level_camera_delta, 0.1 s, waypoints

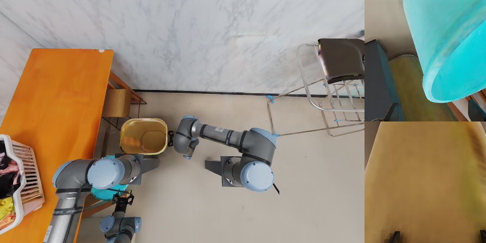R -164 1264 172, -87 49 -2, 2 -1 -100, 87. L -452 1143 -252, -12 65 75, -91 -37 18, 88. Camera 1514, 0 96 27, 100 0 0

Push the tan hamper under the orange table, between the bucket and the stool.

R470498499501499501501 L500500500500499500500
